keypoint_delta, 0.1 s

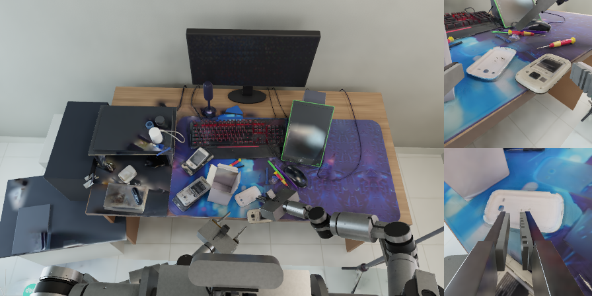R 142 1326 495, -61 65 45, 72 21 66, 8. L 41 1325 397, 65 25 72, 74 0 -68, 78. Camera 1402, -1 87 49, 100 1 0

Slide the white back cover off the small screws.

R500507507502499505511502508 L500500500496500503503500497
